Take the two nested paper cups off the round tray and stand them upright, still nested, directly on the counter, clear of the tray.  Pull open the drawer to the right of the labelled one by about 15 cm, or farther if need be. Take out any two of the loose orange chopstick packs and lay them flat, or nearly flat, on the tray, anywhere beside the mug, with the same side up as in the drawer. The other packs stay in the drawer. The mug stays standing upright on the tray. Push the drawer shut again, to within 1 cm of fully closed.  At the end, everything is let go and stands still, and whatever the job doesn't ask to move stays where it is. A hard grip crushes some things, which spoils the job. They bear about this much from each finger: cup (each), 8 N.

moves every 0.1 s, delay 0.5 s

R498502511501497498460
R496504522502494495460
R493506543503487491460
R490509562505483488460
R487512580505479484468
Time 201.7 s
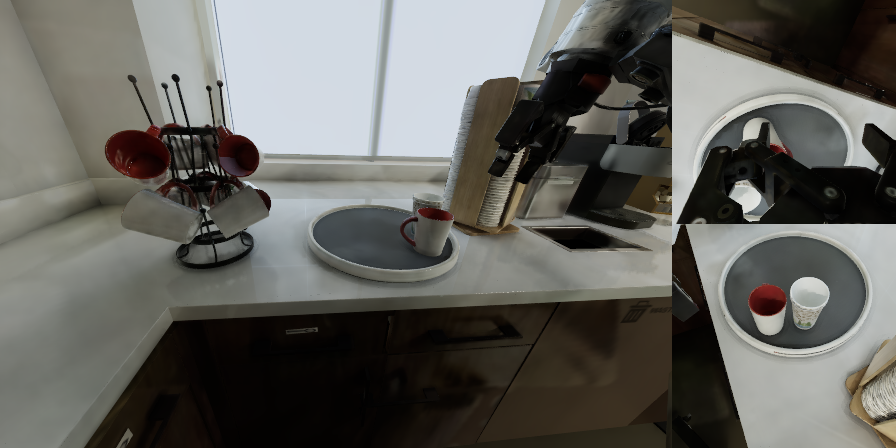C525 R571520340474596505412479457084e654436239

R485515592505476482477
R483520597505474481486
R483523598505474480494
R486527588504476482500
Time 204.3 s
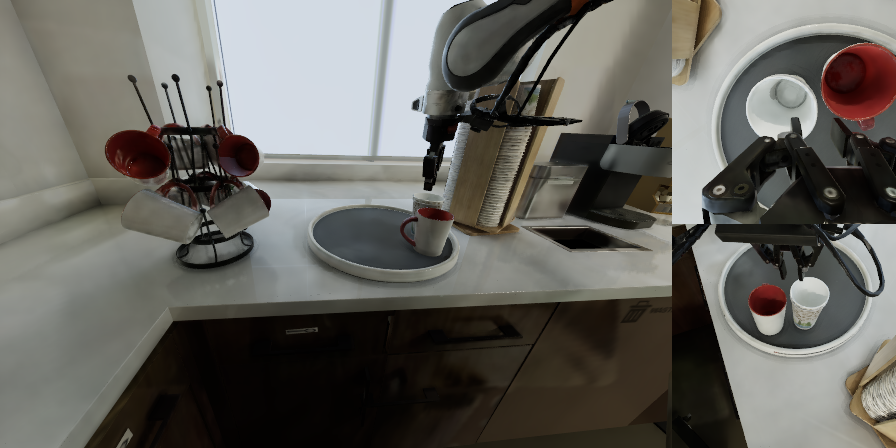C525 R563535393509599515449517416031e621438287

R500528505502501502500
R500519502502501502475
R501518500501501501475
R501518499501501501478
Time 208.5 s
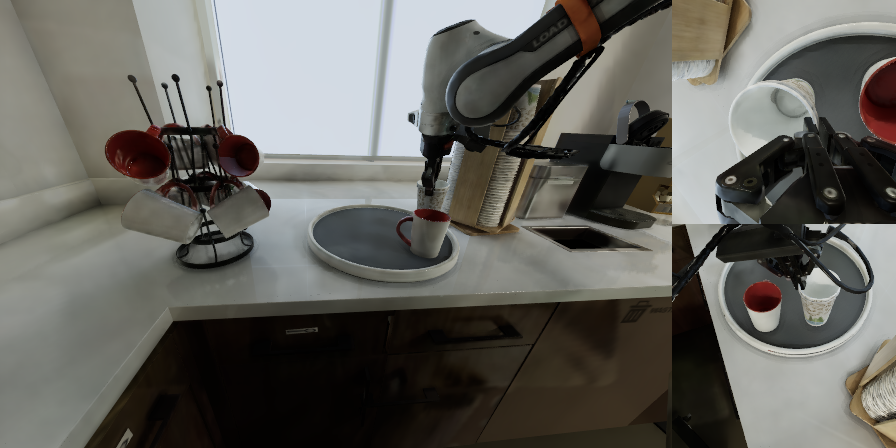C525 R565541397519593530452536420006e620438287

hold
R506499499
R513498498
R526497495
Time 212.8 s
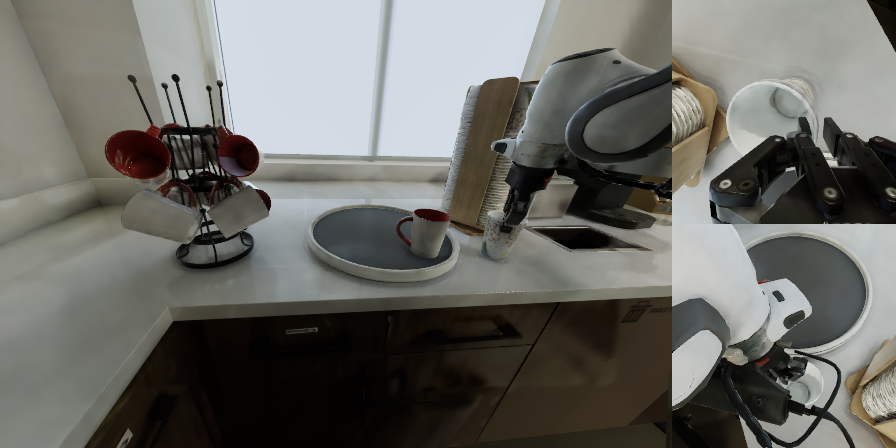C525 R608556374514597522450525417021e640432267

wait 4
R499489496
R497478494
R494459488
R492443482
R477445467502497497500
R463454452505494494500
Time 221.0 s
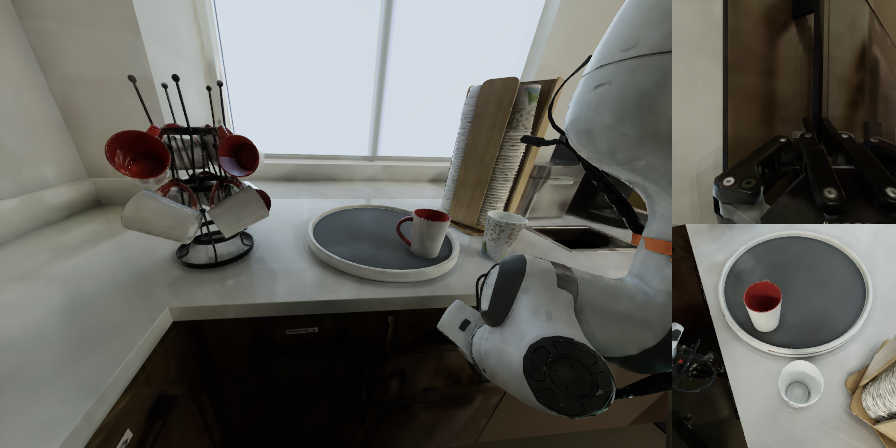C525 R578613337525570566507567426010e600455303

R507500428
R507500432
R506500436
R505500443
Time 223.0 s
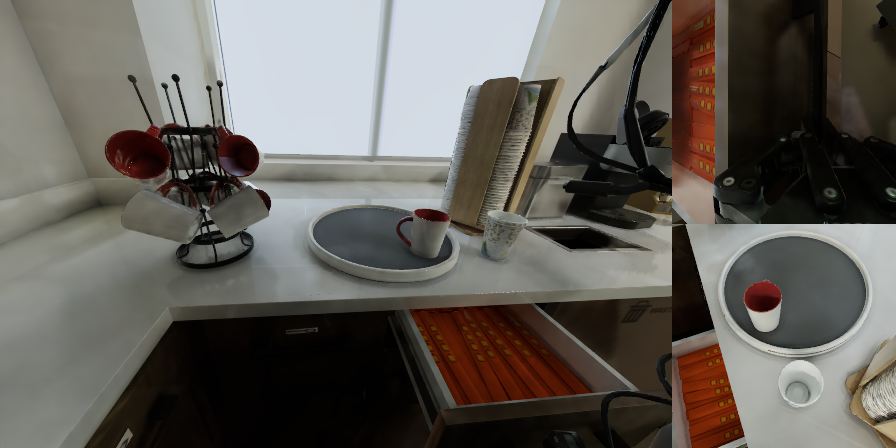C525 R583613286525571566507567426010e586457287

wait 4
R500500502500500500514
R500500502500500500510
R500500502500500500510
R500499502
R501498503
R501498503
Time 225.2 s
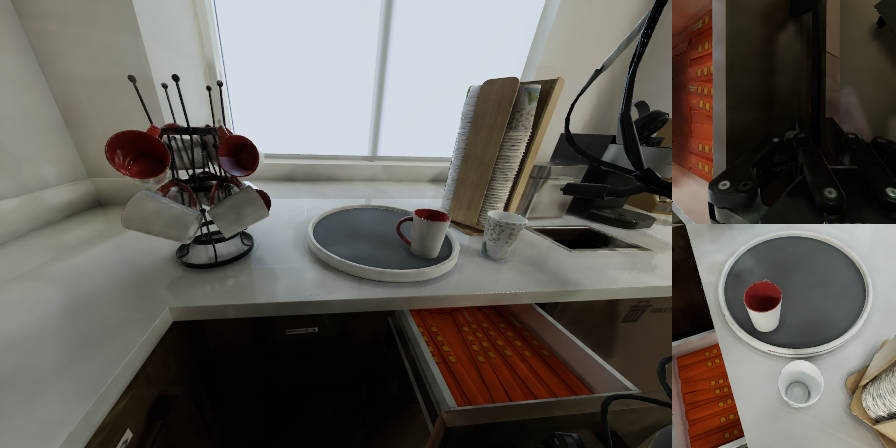C525 R583613285525571565507566425020e586457287

R489442501495518511500
R493448517493522515500
R495454529494523517500
R499461541495524520510
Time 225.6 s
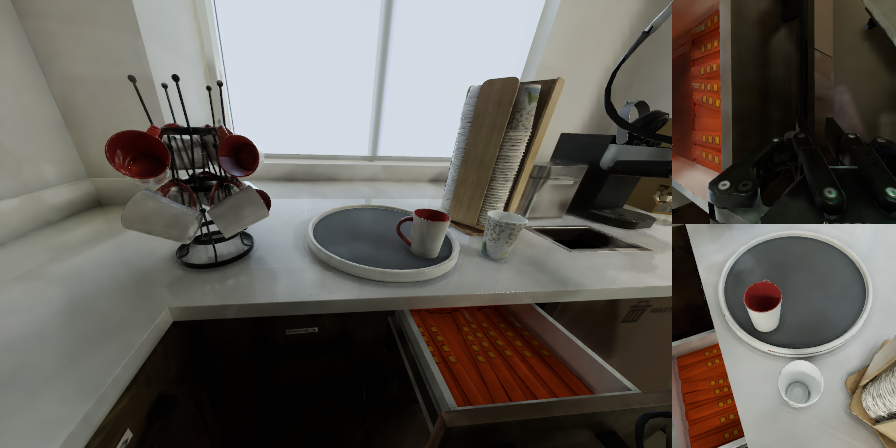C525 R580606276526572564505565424020e590451281

R501467547495525522510
R505475553494526523508
R508482554493527523500
R510488553492528522500
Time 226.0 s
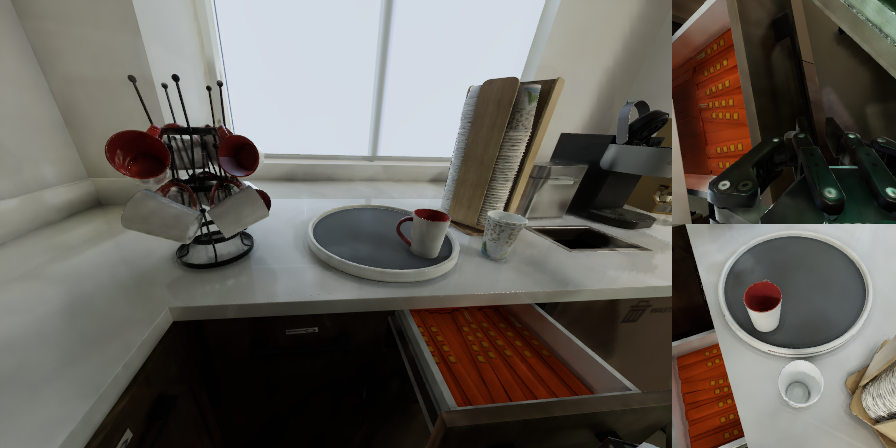C525 R577592273534579551484559420020e609438268

R512493552491529522500
R512496552490529521500
R512498552489530521500
R513500552489530520500
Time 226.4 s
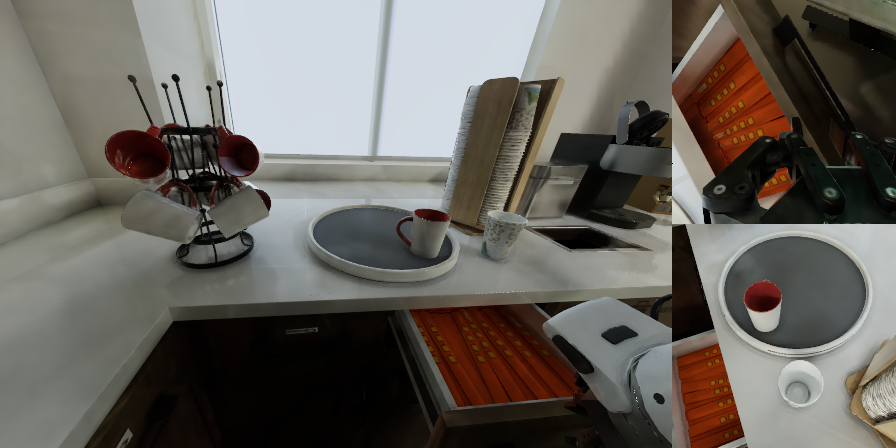C525 R579584286532588536452548426030e629433248

R514503552488530519500
R520514551487530517500
R523524551486530515500
R525536543487525509500
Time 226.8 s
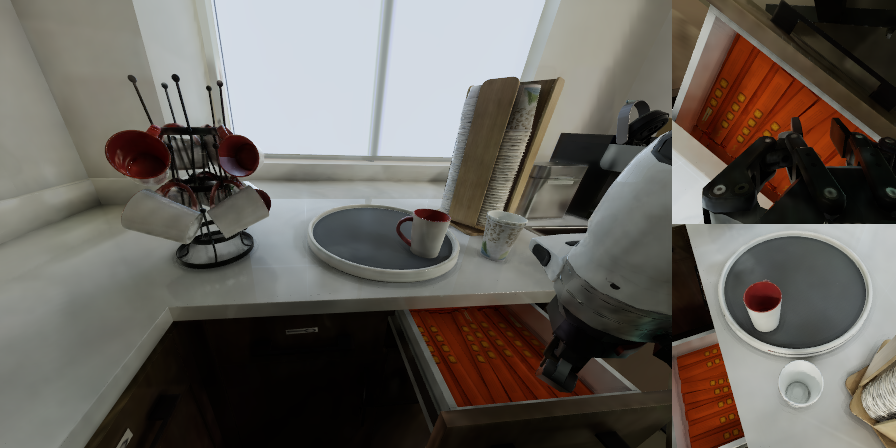C525 R584581303522596519424529443031e636432247

R525545535487519504500
R519543525490513501500
R513538519492509500500
R504526514495505501500
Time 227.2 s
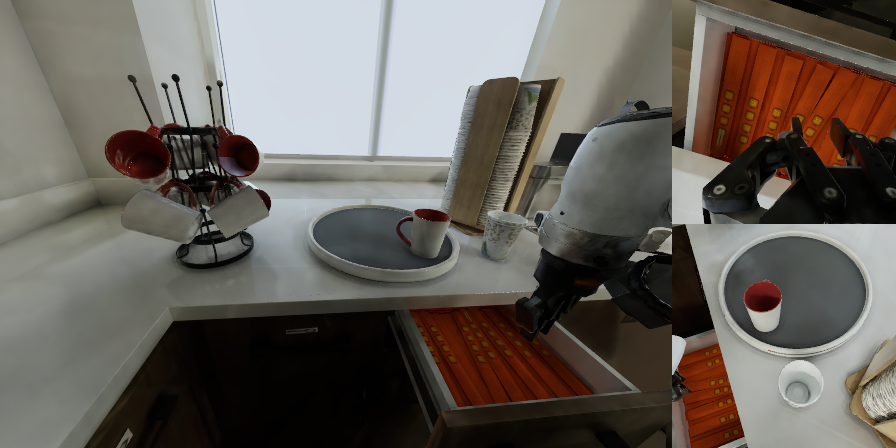C525 R591582318507600503406508468031e636432255

R499516511497503501500
R496508509
R495504508
R496502507
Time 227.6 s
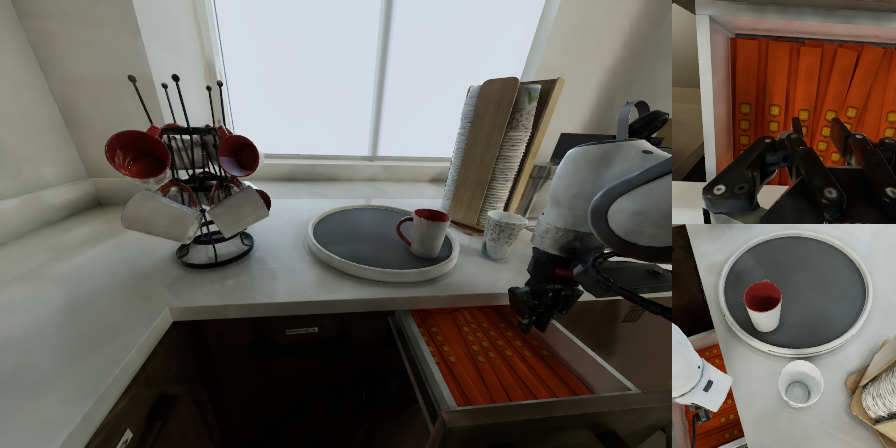C525 R601591326502600491401501487031e631432272

R496502506
R497502505
R498503503
R499502502
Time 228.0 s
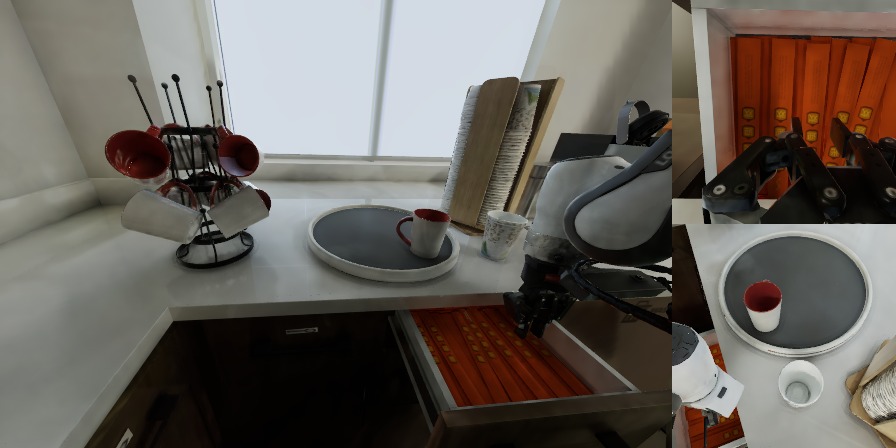C525 R602596328502599487401501490031e628434280

hold
hold
hold
hold
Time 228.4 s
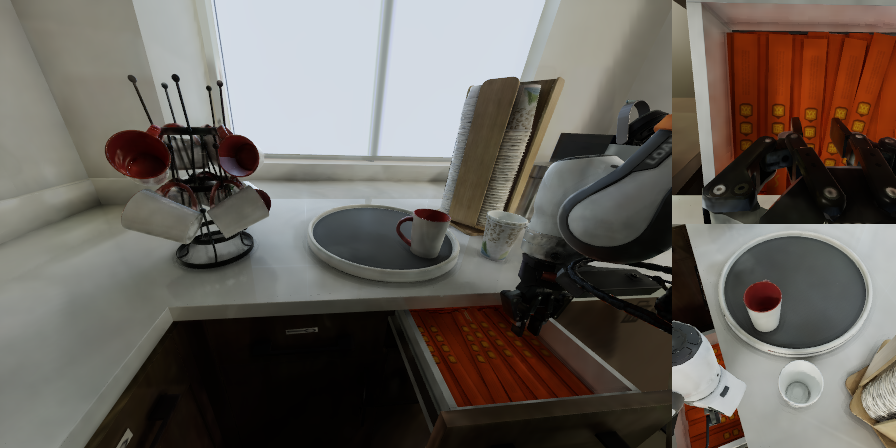C525 R601596329501599487400500491031e628435281

hold
R498507493504500500500
R498515488507501501500
R498524480509502500500
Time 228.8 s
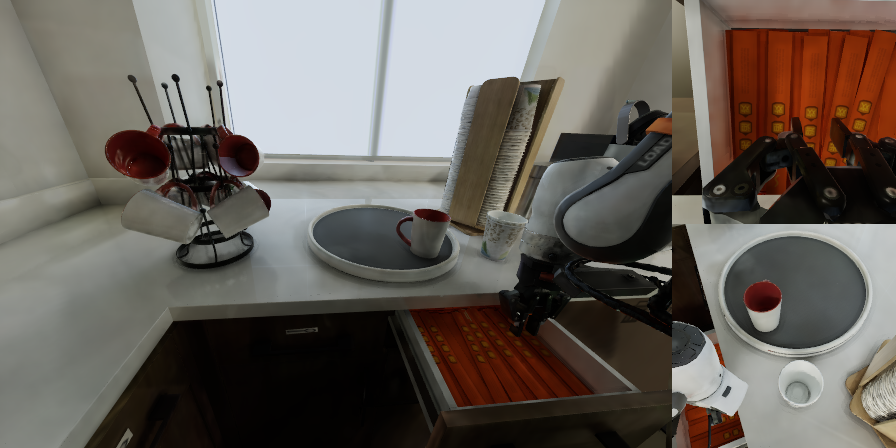C525 R601596330501599487400500491031e627435282

R499528475509503500500
R499524477507502500500
R500522482505502500500
R500519488503502500500
R500517491
R499512493
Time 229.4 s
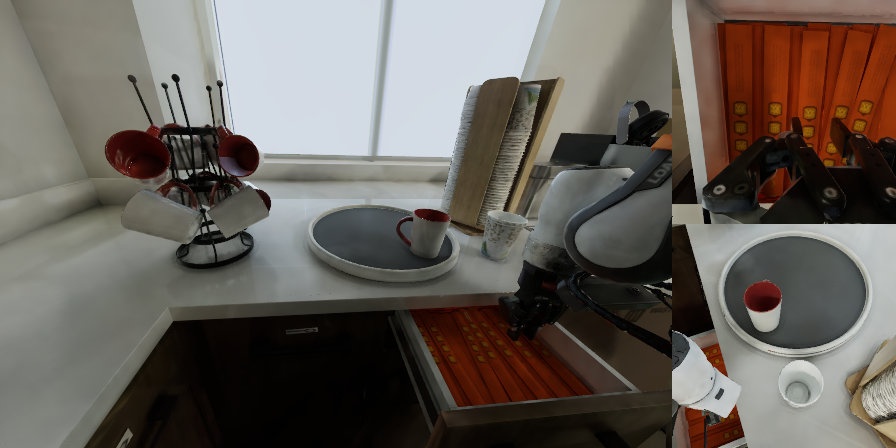C525 R600600328500600495400499491031e625436285

R498510494
R497509495
R496510496499501500500
R495511497
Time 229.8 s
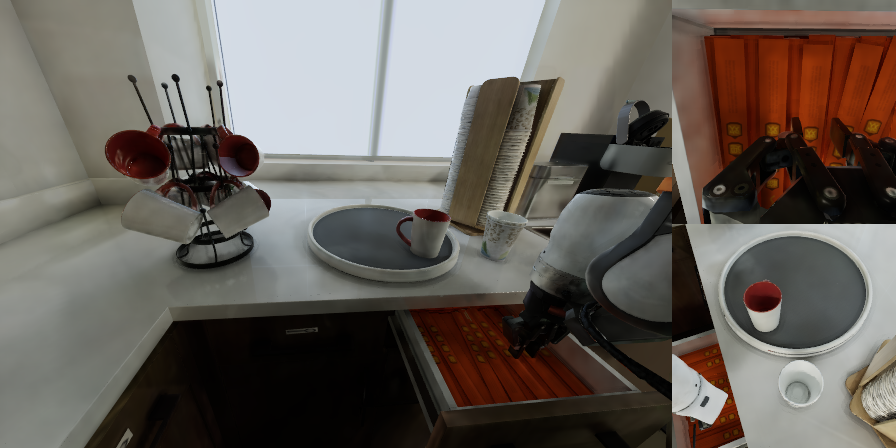C525 R601607324500600501400500491031e620440291

R494509497
R494508497
R494507497
R495505497
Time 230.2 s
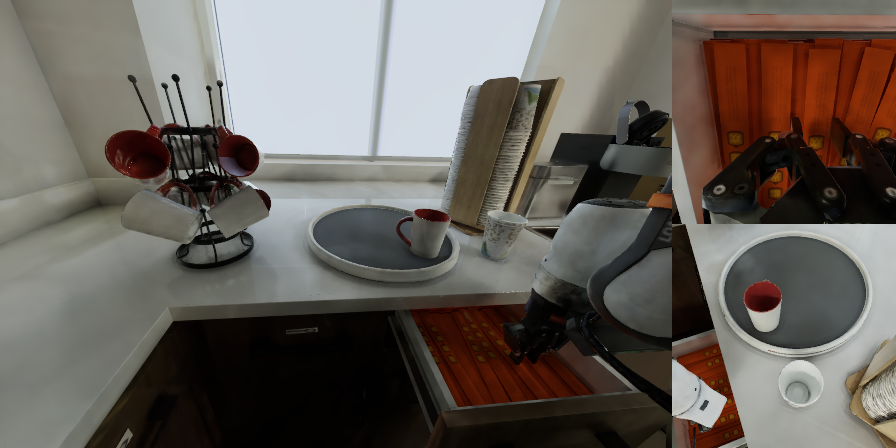C525 R602609323500600501400500492031e617442295

R495503496
R494502496
R494501496
R495501496
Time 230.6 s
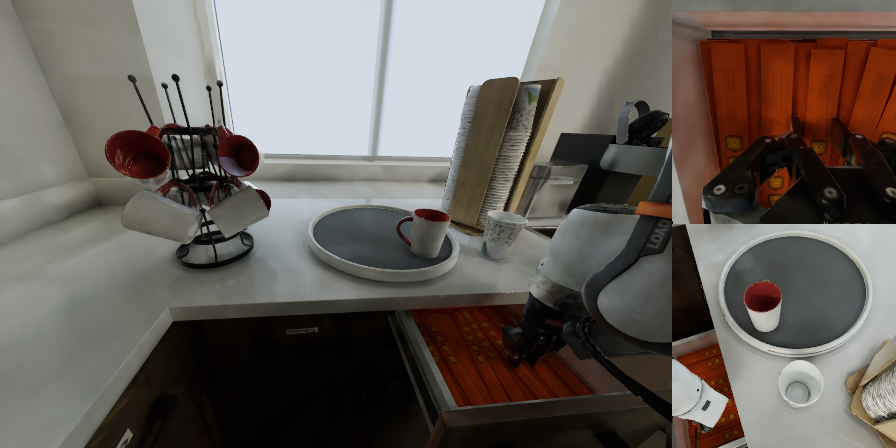C525 R602612323501600501400501492031e616444297

R495501496
R496501497
R498500499
hold
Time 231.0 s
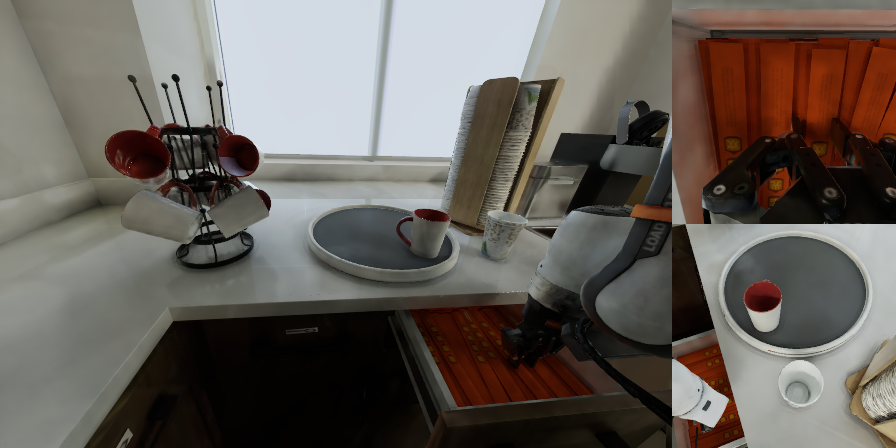C525 R602612324501600501400501492031e615444298

hold
hold
hold
hold
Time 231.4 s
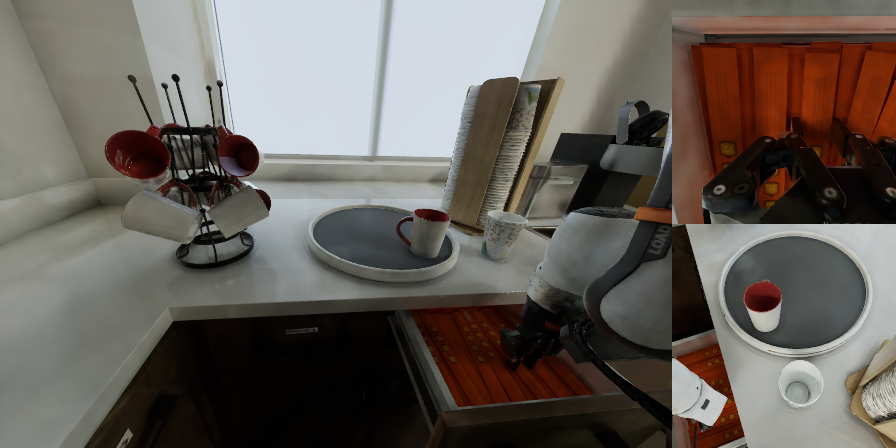C525 R600613322500600500400500492031e615445298

hold
hold
hold
R500500500
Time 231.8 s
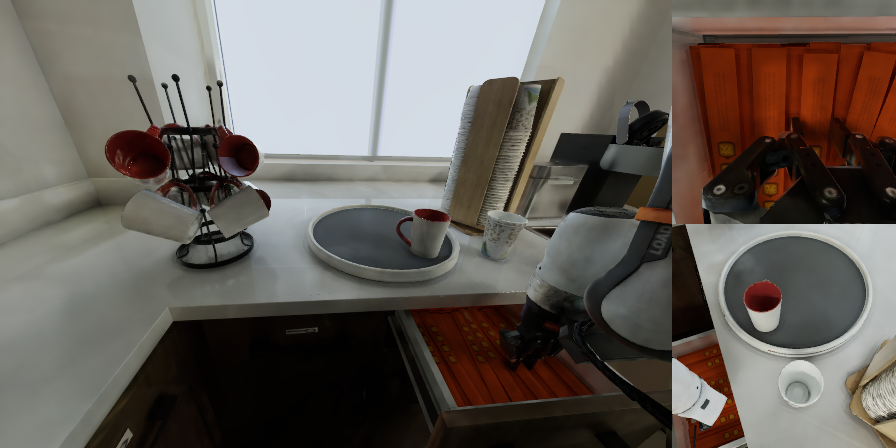C525 R600613323500600500400500493031e615445299

R500501500
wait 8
R500501500500500500469
R500501500500500500469
R500500500500500500472
R500500500499500500480
R500500500499500500480
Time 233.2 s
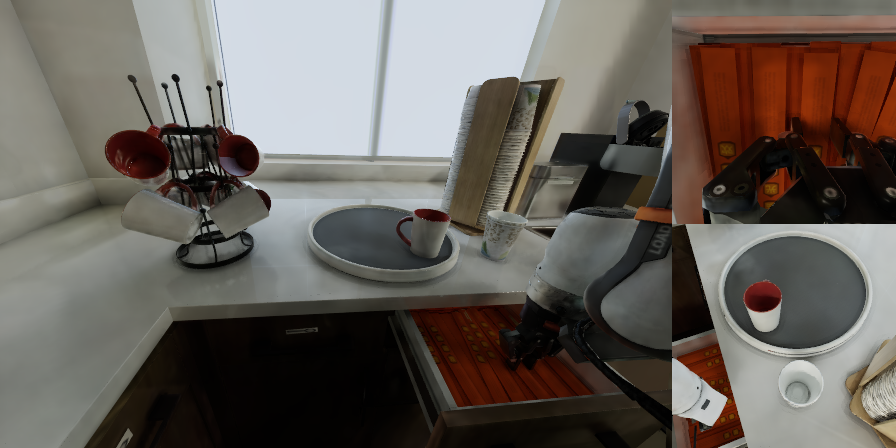C525 R600613323500600500400500493031e615445299

R500500500500500500480
hold
hold
hold
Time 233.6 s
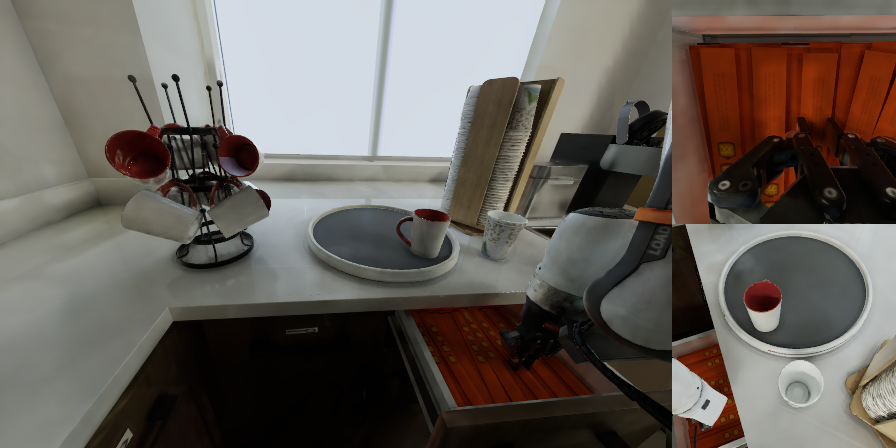C525 R600613323500600500400500493020e615445299

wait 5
R500491500498500499490
R501482500497500498490
R501469500491500495490
R501458500487500492490
R499446500483501490490
R498440499481502489490
R500437495479503488490
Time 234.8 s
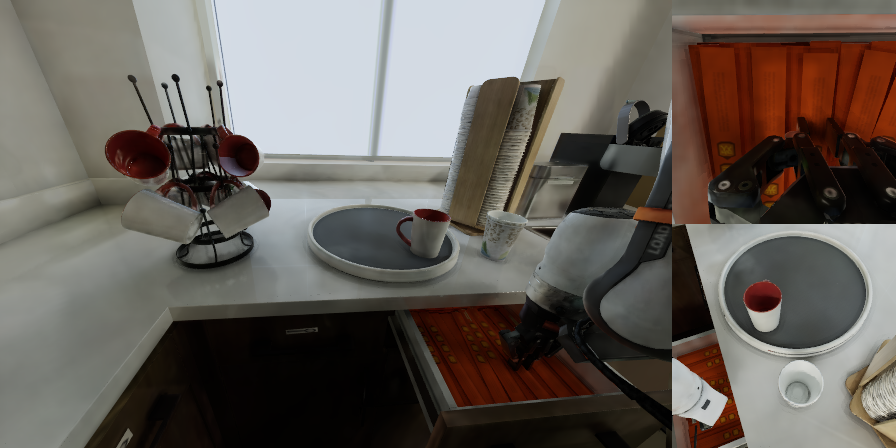C525 R600613323500600500400500493020e615444298

R502437492477503486490
R505445474476504487490
R506454459475505489490
R506463445475506491490
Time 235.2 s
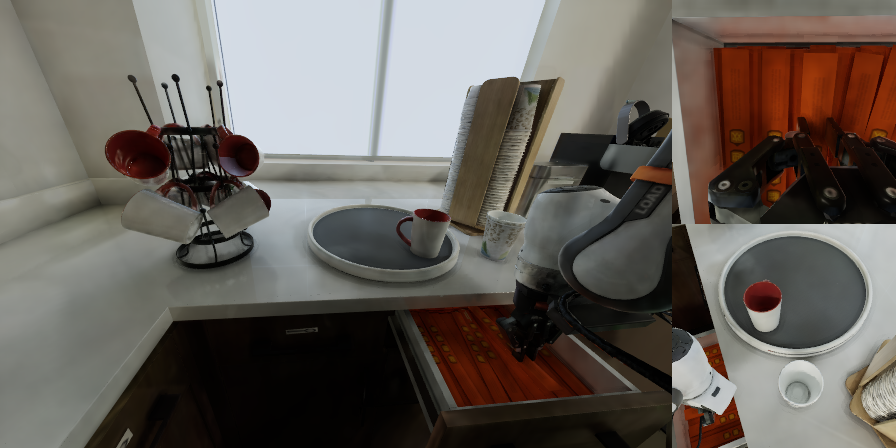C525 R600605323509599485401508491020e619439289

R504467436475507492490
R495461439478506494490
R486453445481504495490
R470439458488500497490
